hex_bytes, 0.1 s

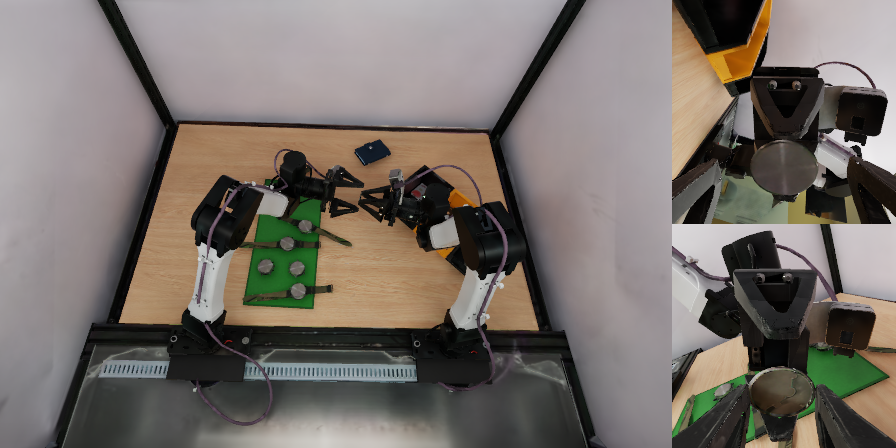R 103 810 546, -96 1 27, 26 32 91, 39. L 82 810 551, 98 4 -19, 10 -94 33, 76. Camera 972, 3 87 50, 100 -3 0

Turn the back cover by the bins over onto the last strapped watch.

800800800800800800A428047F48058098077F3303
